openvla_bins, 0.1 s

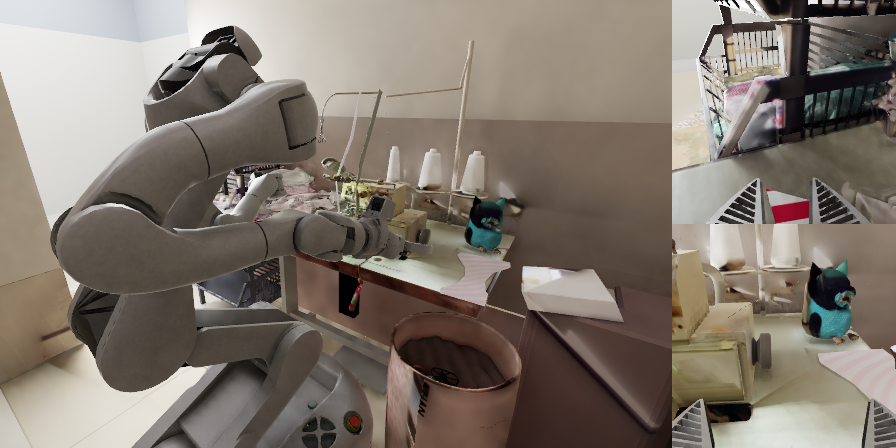R 187 50 861, 59 10 80, 77 22 -60, 119. L -380 -86 1442, -49 15 86, 84 -19 51, 36. Camera 443, 0 -94 -34

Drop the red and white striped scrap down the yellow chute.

128 128 128 128 128 128 252 128 129 128 128 128 128 81
